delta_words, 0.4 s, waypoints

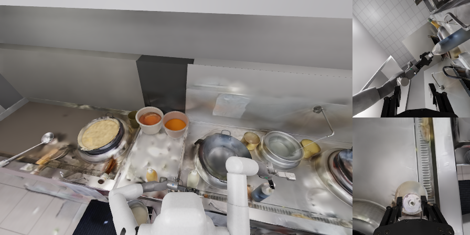R 683 1048 367, 53 84 -10, -20 1 -98, 33. L 146 1059 320, 96 -9 -28, 23 83 50, 51. Camera 1324, 0 71 70, 100 0 0

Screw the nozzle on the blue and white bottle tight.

R left 1 down 1 tipaway 0 open 21 L right 0 open 1
